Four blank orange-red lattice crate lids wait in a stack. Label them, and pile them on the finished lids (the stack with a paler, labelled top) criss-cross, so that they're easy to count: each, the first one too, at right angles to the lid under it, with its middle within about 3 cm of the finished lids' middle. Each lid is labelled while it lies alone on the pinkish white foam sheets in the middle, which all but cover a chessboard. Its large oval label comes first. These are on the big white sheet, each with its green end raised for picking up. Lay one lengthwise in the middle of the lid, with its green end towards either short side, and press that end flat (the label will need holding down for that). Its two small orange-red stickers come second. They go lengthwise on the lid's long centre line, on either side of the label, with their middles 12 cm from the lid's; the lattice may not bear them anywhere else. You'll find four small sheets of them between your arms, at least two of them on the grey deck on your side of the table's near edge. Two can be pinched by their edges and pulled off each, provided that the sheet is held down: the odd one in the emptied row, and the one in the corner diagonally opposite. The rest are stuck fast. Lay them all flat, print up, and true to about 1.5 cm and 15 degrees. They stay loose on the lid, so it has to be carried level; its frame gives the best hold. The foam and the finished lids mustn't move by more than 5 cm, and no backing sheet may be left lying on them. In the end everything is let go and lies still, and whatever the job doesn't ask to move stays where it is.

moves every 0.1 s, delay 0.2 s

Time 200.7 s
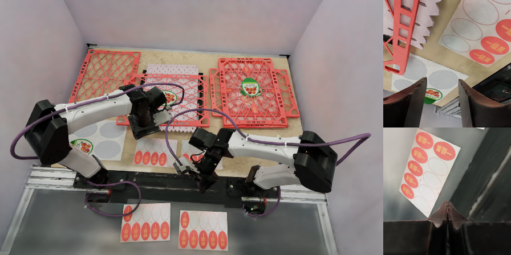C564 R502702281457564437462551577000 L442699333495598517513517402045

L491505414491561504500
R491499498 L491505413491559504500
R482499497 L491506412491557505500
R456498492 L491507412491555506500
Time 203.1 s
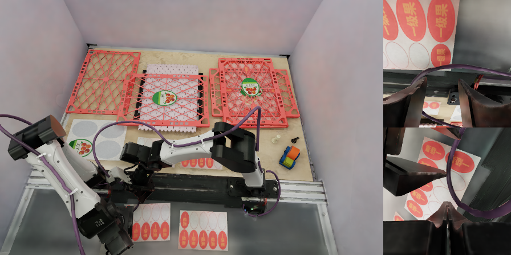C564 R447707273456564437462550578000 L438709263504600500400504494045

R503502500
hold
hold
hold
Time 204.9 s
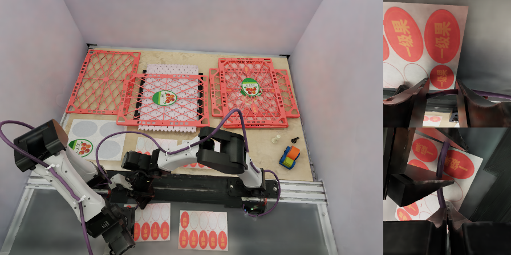C564 R446717269458562434463554575000 L439719263506600501400507495037

R498513503 L495511501500499503492
R499513503 L495512501500499503490
R499513503 L495511501500499503490
R499513503 L495512501500499503492
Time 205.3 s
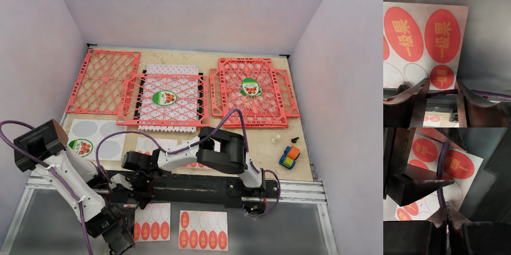C564 R446717269458562434462554575000 L439719263506600500400506495035

R499513503 L495511500500499503493
R499513503 L495511500500499503493
R499513503 L495511501
R499513503 L496511501
R499513503 L496512501
R499513503 L495511500
R499513503 L495511500
R499513503 L495511500
R499513503 L495511501
R499513503 L496512501
R499513503 L496511501
R499513503 L495511500
R499513503 L495511500
R499513503503500501500 L497510500500499504514
R499513503 L498508500500499505500
R499513503 L499502499500499505500
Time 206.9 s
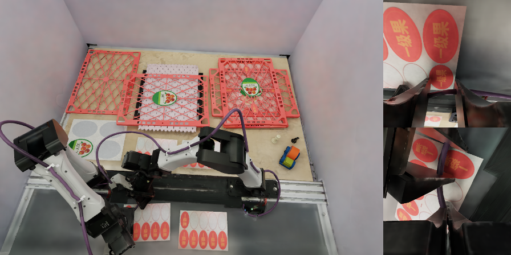C564 R446717269458562434462555575000 L438719263505600500400505495040

R499513503503500501500 L505496499500499502493
R499513503503500500500 L505500499500499502492
R499513503503500501500 L504504499500500501494
R499513503503500500500 L501509498
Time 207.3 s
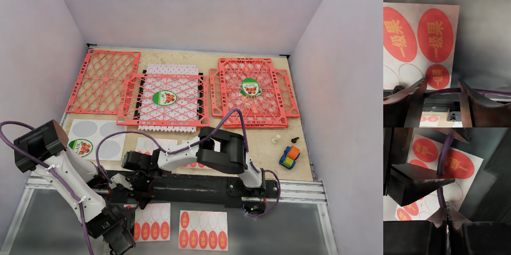C564 R446717269457561434462555575000 L438719263503600500400503494039

R499513503503500500500 L499513500
R499513503503500500500 L498512500
R499513503503500500500 L498512500
R499513503503500500500 L498512500500500501493
R499513503503500500500 L499512501500500501493
R499513503503500500500 L498512501500499502492
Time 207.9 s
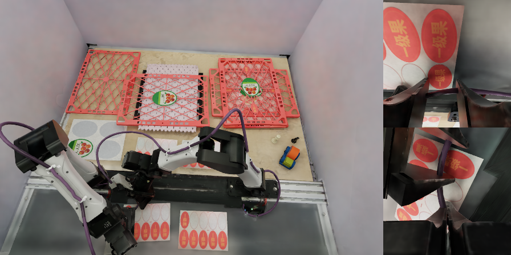C564 R446717269457561433462555575000 L439719263504600500400504495034

R499513503503500500500 L496512500500499503500
R499513503503500500500 L495512500500500503495
R499513503503500500500 L495512500500500503495
R499513503503500500500 L495512500500500503505
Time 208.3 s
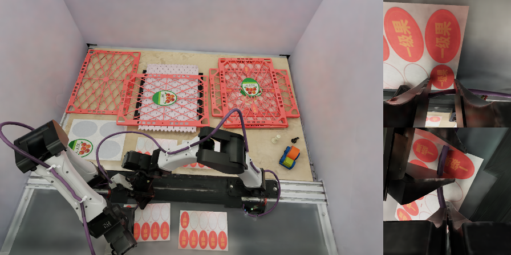C564 R446717269457561433462555575000 L439719263504600500400504495032

R499513503503500500500 L496512500500500503500
R499513503503500500500 L496512500500499503500
R499513503503500500500 L496512500500499503500
R499513503503500500500 L496512500500500503500
R499513503503500500500 L495512500500500503500
R499513503503500500500 L495512500500500503500
R499513503503500500500 L496512500500499503500
R499513503504500500500 L496512500500499503500
R499513503504500500500 L496512500500499503500
R499513503503500500500 L495512500500500503500
R499513503503500500500 L495512500500500503500
R499512503503500500500 L496512500500500503500
R499513503503500500500 L498506500500499503500
R499513503503500500500 L500500500500499503500
R499513503503500500500 L501496499500500503500
R499513503503500500500 L502491499500500503500
R499513503503500500500 L505487499500500503500
R499513503504500500500 L508483498
R499513503504500500500 L510481499
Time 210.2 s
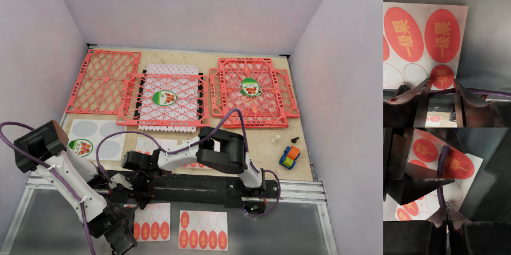C564 R446717269457561433462555574000 L439717263502600500400502495032

R499513503503500500500 L511480499
R499512503503500500500 L512476500500500500490
R499513503503500500500 L512473500
R500513503504500500500 L510477499
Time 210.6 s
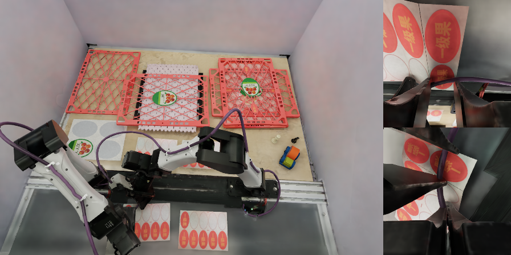C564 R446717269457561433462555574000 L441713263501600501400501494032

R500512503504500500500 L507484499499500499504
R500513504504500499500 L504490499
R500513504504500499500 L504492500499500499490
R500512504504500499500 L504492499
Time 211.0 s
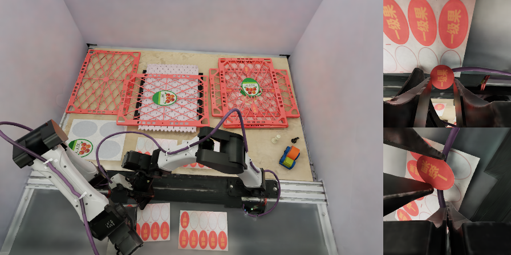C564 R446717268457560433461555574000 L442710262501600501400501495031

R500512504504500499500 L504492499499500499504
R500512504504500499500 L504493499
R500513504504500499500 L502496499499500499490
R500513504504500499500
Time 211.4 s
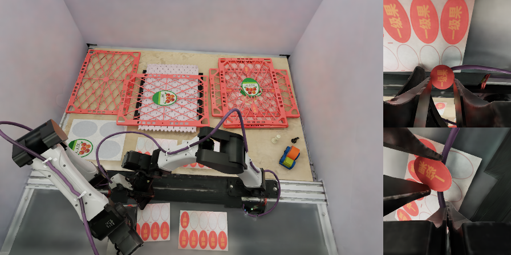C564 R446717268457560433461555574000 L443708262502600500400502495031

R500513504504500499500 L500500500500500500504
R500513504504500499500
R500512504504500499500 L500500500500500500490
R500513504504500499500
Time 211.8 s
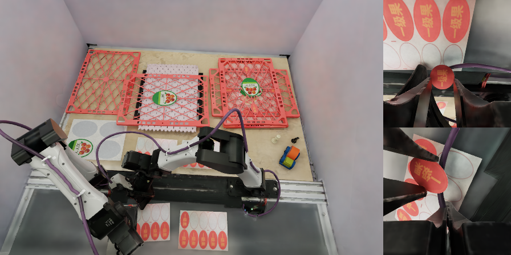C564 R446717268457560433461555574000 L443708262502600500400502495031

R500500503504500499500 L500500500500500500504
R500488504504500499500
R511469506508498501500 L500500500500500500490
R521451509512495502500
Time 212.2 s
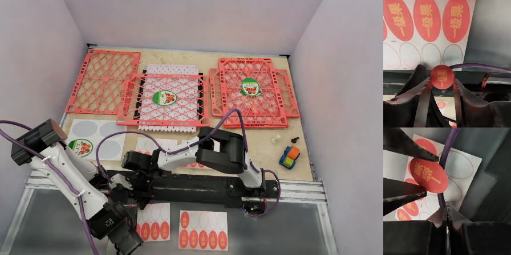C564 R446717268457560433461555574000 L443708262502600500400502495031

R550451517521488505540 L500500500500500500504
R571456521528480509540
R591472523534472509536 L500499509500497500490
R602488523537467506506 L499498518501493500490
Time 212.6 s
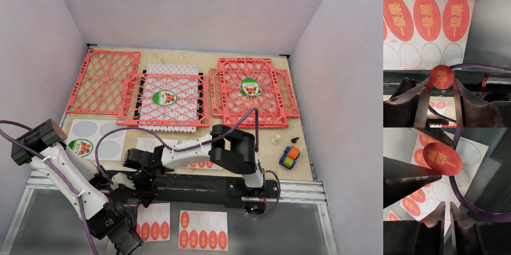C564 R459706272460571443453537580039 L443708262502600500400502495031

R598498517541461504500 L497495544501485500504
R593501512543457502500 L492494566502479501500
R574499499543452499500 L486495588504473503490
R558498491542451496500 L482495596505472504490
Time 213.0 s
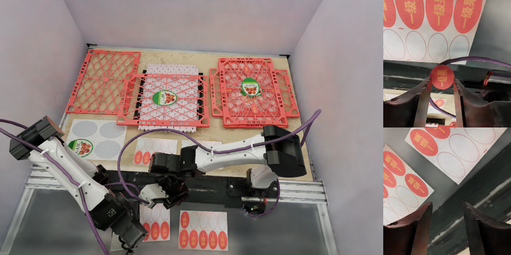C564 R487705271475589461424507564043 L446704275505600497403505475032

R539498484539453493500 L480497597505474505504
R527496481536456491500 L479498597505476506500
R513492487528466493500 L479499595504478507490
R508490495521476494500 L483499593502480506490
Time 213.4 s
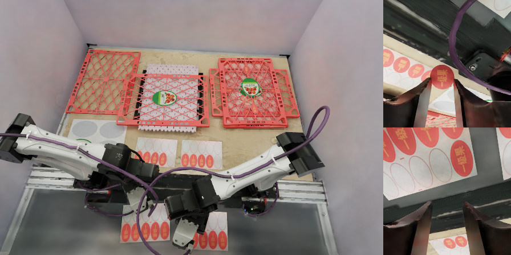C564 R500707261494599484403498524043 L445701303507600501419506442032

R505488506513487497500 L490497593502480504504
R503487509508493498500 L494497595502480502500
R503488508504496499500 L496499597503479501490
R502488505503497499500 L496502598503477500490
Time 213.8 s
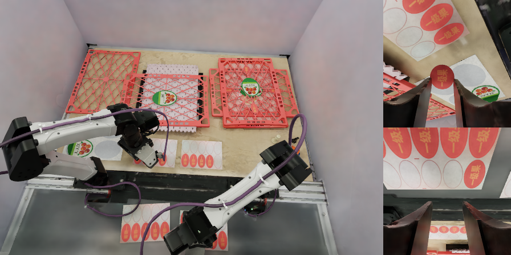C564 R501708258500600500400500505043 L440699337501600502445503416031

R502488503 L495505599503474500504
R502488502 L494507597502472500500
R502490502 L493508595502471500490
R502494502 L492509591501469501490
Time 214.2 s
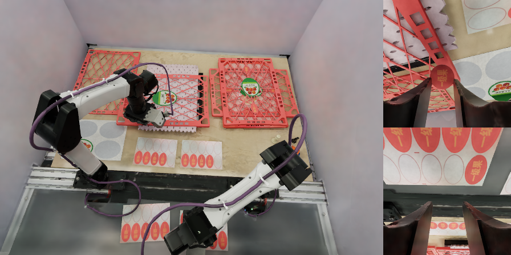C564 R501707259500600501400500503043 L439699370502600506471506405031

R503496502 L492519563498474501504
R501497501 L493530537496480502500
R499498499 L495531506494488503500
R498498499 L498526497496493502490
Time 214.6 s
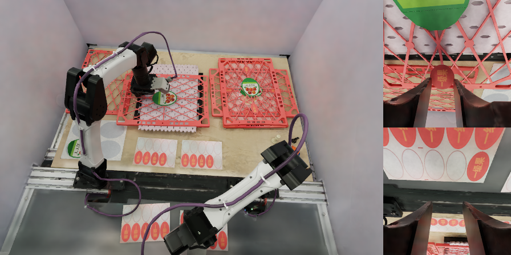C564 R502706259502600502400502502043 L438704393501600508493508401031

R498498499 L500515498498495501490
R498498499 L500512498499496501504
R498499499 L500512496498497501500
L500512496498497501490
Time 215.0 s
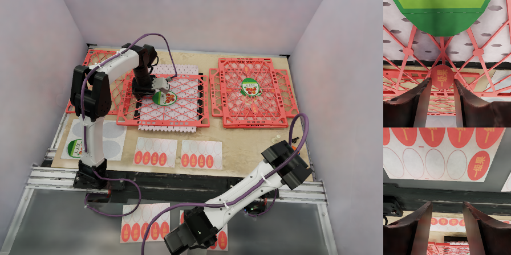C564 R502705259501600502400501502043 L438706393500600506496506400031

L500512496498497501490
L499512496498497502504
L499511496498497502500
L499510496498498502490
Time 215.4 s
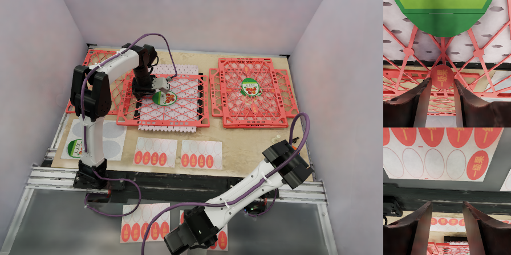C564 R502705259501600502400501502043 L438707393500600507497507400031

L499507498
L499503499500500501504
L499500501
L500499500501501500490
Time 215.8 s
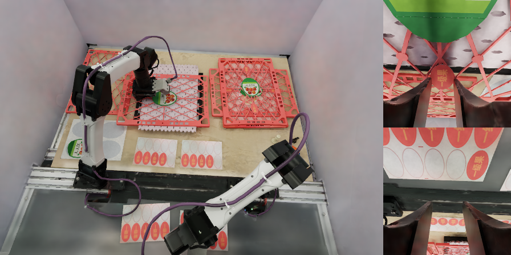C564 R502705259501600502400501502043 L437709392499600505499505400031

L500498501
L500498500500501500504
L500497501
L500497501500501500490
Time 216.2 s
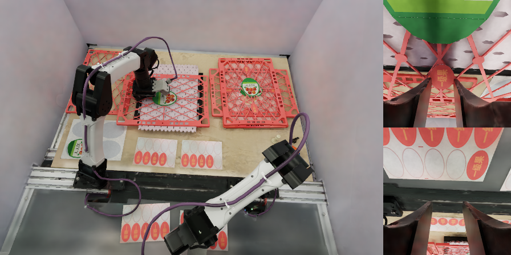C564 R502705259501600502400501502043 L437710392499600505499505400031

L501497501
L501497502501500500504
L501497502
R494500497 L501500503501501499490
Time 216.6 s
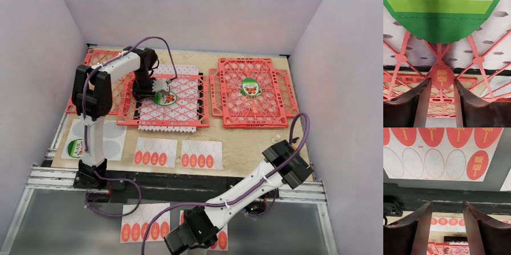C564 R502705259501600502400501502043 L437710392499600505499505400031

R487500493 L502504504
R468499484 L502503504501502499514
R454501477 L502503503501502499510
R440501471 L502503502500502500507
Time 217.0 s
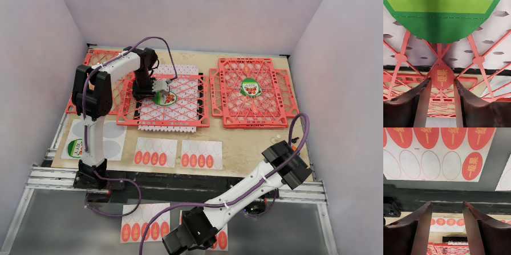C564 R495704255499600500400499502043 L437710392499600505499505400037

R436501470501500497500 L502503501
R451511478502500496500 L501493501
R469521487503499495500 L501482501
R493525500504499494500 L507471486500496500500
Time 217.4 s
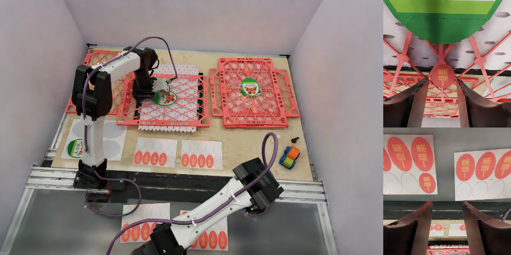C564 R472704245496600498400496503043 L437709393499600506499506400040

R503522504503499494500 L512464468499492500500
R504513504502499496500 L520471439498484500460
R504510504501500497500 L525476419499478499460
R505510504502500497500 L526484408499473499476
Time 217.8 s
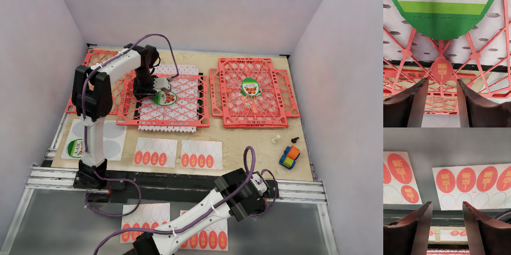C564 R471708245499600500400499502043 L441704388499600506502506400025

R506510504502500497500 L528491411501469499500
R506510504502500497500 L529496416501466498500
R506510504502500497500 L530499417502465498500
R506509504502500497500 L530499417502464498500
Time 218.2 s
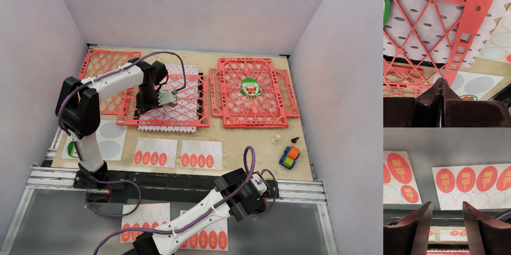C564 R471708245499600500400499502043 L448700358495600503521504402000

R504507503 L531499416502464497500
R502505502 L530499416501463497500
R501502501 L530500416501462498500
L529501416500461498500
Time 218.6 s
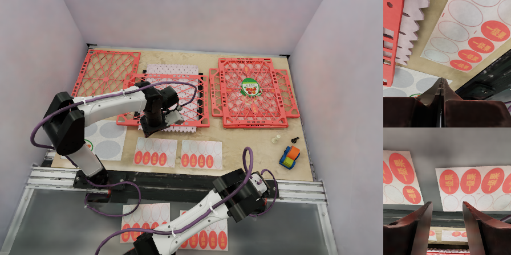C564 R473711246501600502400501502043 L456700328494600504547506412000

L530503415500461498500
L528504414499460498500
L529503415499460498500
L529503415499459498500
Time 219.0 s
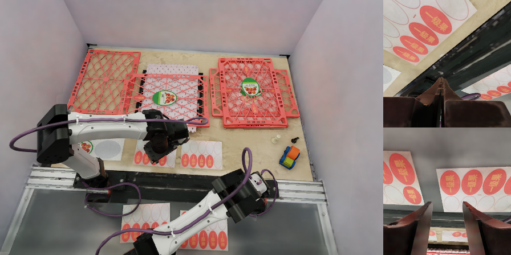C564 R473711246502600502400502502043 L463700304493600504565508424000

L530504416499459499500
L527513433498464499500
L526521450498469499500
L519521474499476498500
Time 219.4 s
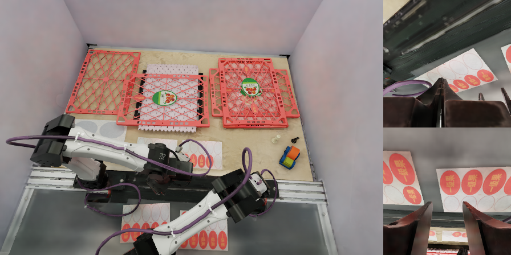C564 R473711246502600502400502502043 L469703275492600503584508446000

L513519488499483498500
L506513496499489499500
L501509498500494500500
L499507499500496501500
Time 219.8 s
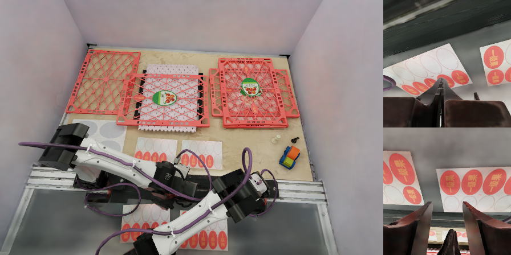C564 R473711246502600502400502502043 L473707271494600501591506459000

L497506499500497502500
L497506499500497502500
L496506499500498502500
L496506499
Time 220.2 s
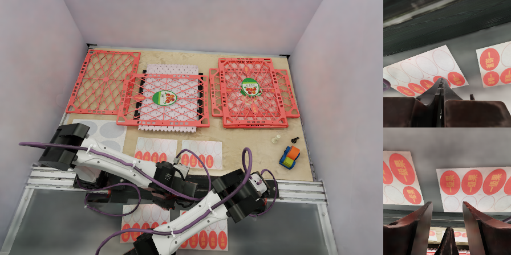C564 R473711246502600502400502502043 L473707271495600501592505461000

L496504499
L498502499
hold
hold
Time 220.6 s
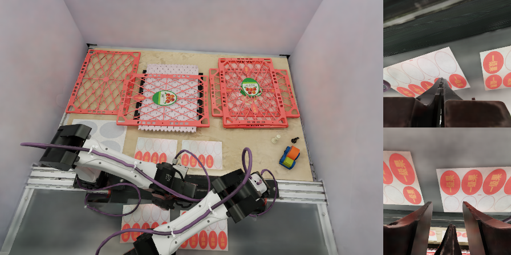C564 R473711246502600502400502502043 L472709271493600501592506462000

hold
R496513500499500501500 L501503493
R492526499498499502500 L502507486
R494530501 L503516484
R495528500499499501500 L504523487
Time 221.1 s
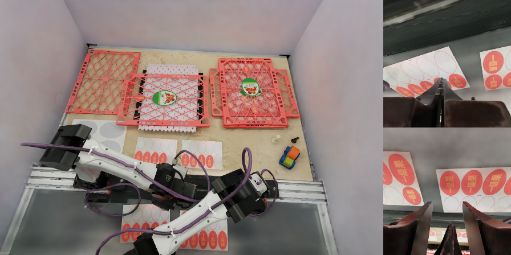C564 R473713246501600502400501502043 L472709269493600501592507462000

R498522499500499500500 L504523494
R501518498 L505520498
R502516499 L505515499
R504516499 L505512500
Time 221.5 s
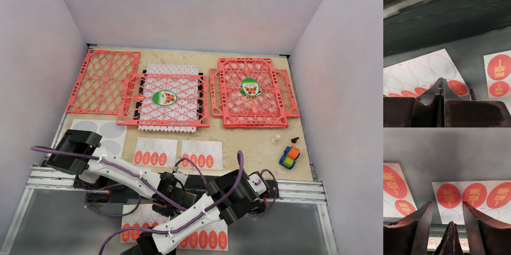C564 R472720247501600502400501502043 L472717266492600501592508462000

R503513499 L503512501
R503512499 L502512502
R503512499500499498494 L501512502
R503513499500499498494 L501512502
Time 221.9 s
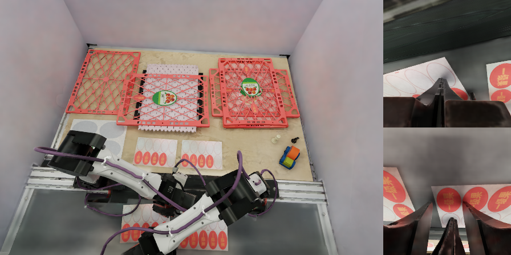C564 R472720247500600502400500502043 L472719266492600501592508462000

R504512499500499498492 L501512502
R506512499 L501512502
R506512499500499497494 L501512502
R506512499500499497495 L501512502
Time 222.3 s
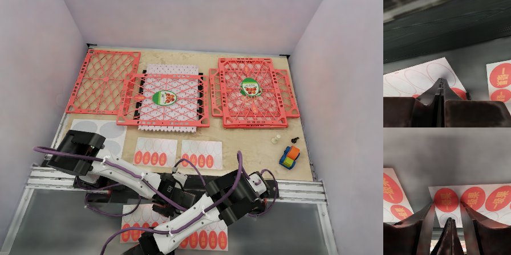C564 R472721247499600502400499502036 L472719266493600500592507462000

R507512499500499497493 L501512502
R506512500500500497490 L501512502
R506512500500500497490 L501512502
R505512500500500497494 L501512502
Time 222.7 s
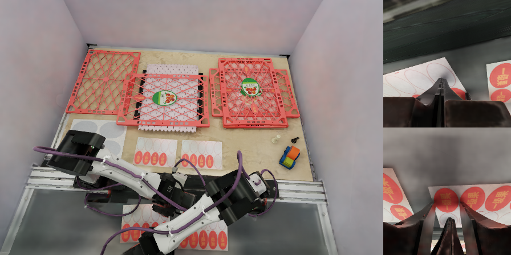C564 R472721247499600502400499501032 L472719266493600500592507462000

R505512499500500497495 L501512502
R505512499500500497494 L501512502
R505512499500500497504 L501512502
R505512499500500497500 L501512502
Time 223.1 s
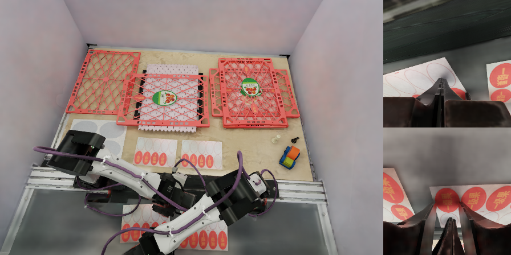C564 R472721247499600502400499501032 L472719266493600500592507462000

R505512499500500497500 L501512502
R505512499500500497500 L502512502
R505512499500500497500 L501512502
R505512499500500497500 L501512502
R505512499500500497500 L501512502
R505512499500500497500 L501512502
R505512499500500497500 L501512502
R505512499500500497500 L501512502
R505512499500500497500 L501512502
R502506499500500497500 L501512502
R500500499500500497500 L501512502
R500495499500500497500 L501512502
R501491498500500497500 L501512502
R500487498 L501512502
R499483497 L501512502
R499478497 L501512502
R499473497 L501512502
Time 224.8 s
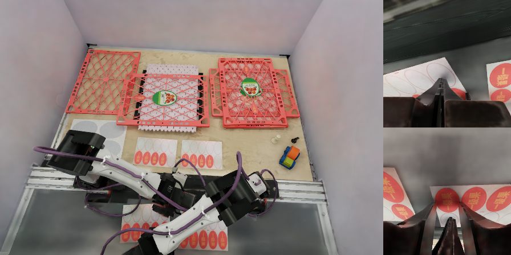C564 R472720247500600503400500501032 L472719266493600500592507462000

R499467498498500499490 L501512502
R499463497 L501512502
R499467497 L501512502
R499472497 L501512502
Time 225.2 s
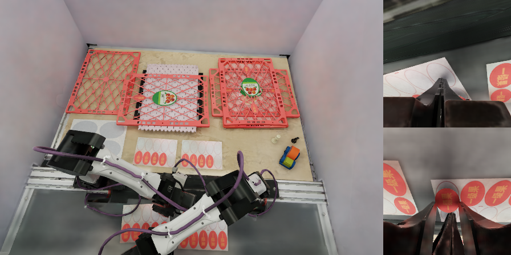C564 R472716247502600504400502501032 L472719266493600500592507462000

R500478498 L501512502
R499479497 L501512502
R498481497497500502490 L501512502
R498484497497500503490 L501512502
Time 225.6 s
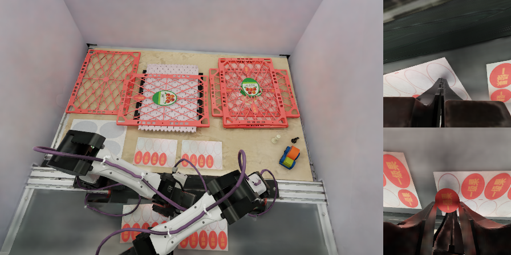C564 R472714247504600504400504501032 L472719266493600500592507462000

R499489498 L501512502
R499495499 L501512502
L501512502
R499504500 L501512502
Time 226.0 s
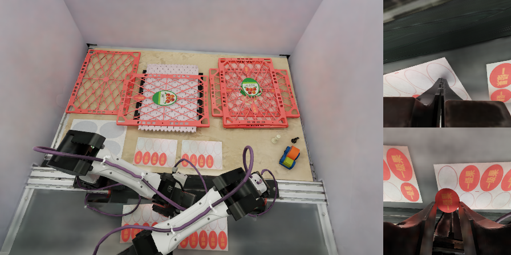C564 R472709247501600501400501501032 L472719266493600500592507462000

R499504499 L501512502
R499504499 L501512502
R499504499 L501512502
R499503500 L501512502
R499503500 L501512502
R499503500 L501512502
R499503500 L501512502
R499503500 L501512502
R500503500 L502502502
R500503500 L501493502
R502500510 L497474511500496500500
R503498519501502499490 L493456519500492500500
R506495545501505499490 L480453543500482499540
R510492566501507500490 L471457565500473498540
R512485584501510502490 L459470580501467500540
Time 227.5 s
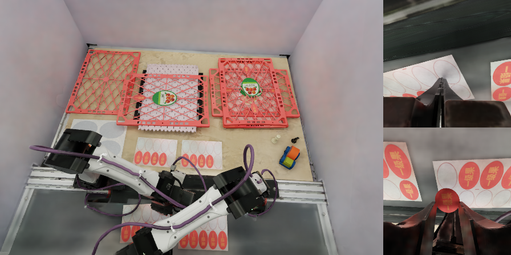C564 R472710251502600502400502503032 L470713270493600500594507467008

R510480590500510504490 L447484584501465504510
R508481591501511505490 L445488579500467505506
R510485592502511504490 L446487578500469504500
R512489592503513503490 L444487575500471503500
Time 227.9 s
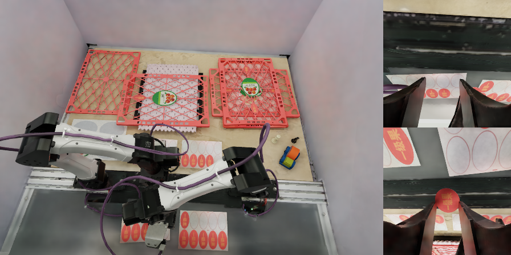C564 R476706283502600501402502522032 L458705300496600497599505515048

R513489593504514503490 L441488571500472502500
R513489593504517503490 L437490566500474502500
R513489593504519503490 L436490563500474502500
R512489593505523503490 L436490562501475501500
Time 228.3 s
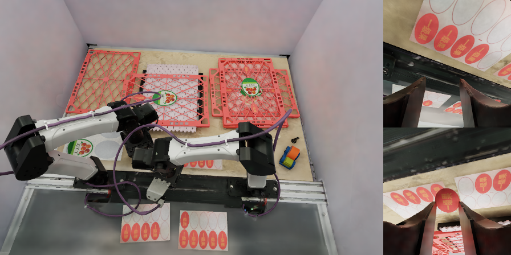C564 R480704310501600501408500540032 L444703323496600495586506550048

R507489593505526504490 L437489564501475501500
R508494593504532503490 L435492564502474501500
R511500592503538502490 L432493563502474501500
R514501592502544502490 L430494562503473501500
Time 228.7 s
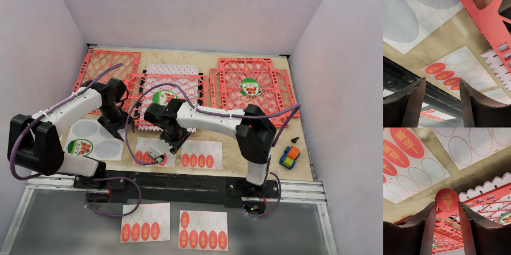C564 R483701342495600505424493565032 L424702343498600491562508578048

R514501591502550503490 L428495562504472502500
R515500588501553504490 L427495561505471502500
R516501585499554504490 L427496561504470502500
R515512560496543501490 L439504551504474502500
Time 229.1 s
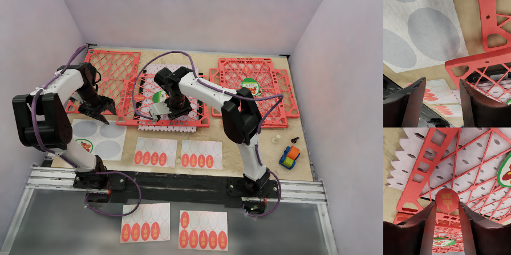C564 R487702376493599511462487592032 L404702361501599490532509594048

R513523534493532498490 L452513540503478502500
R511526503491519496490 L474515521502487502500
R504520488492510496490 L485511513502493502500
R502508486496506498490 L490502511504496503500
